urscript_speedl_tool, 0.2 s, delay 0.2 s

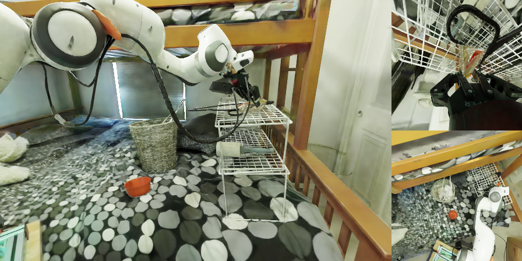R 242 136 793, 59 78 21, -36 2 93, 34. Camera 528, 0 30 95, 100 1 0

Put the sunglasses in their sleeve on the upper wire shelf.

speedl(in_tool([0.004, 0.001, -0.002, 0.06, 0.02, 0.00]), a=5)
rq_move(111)
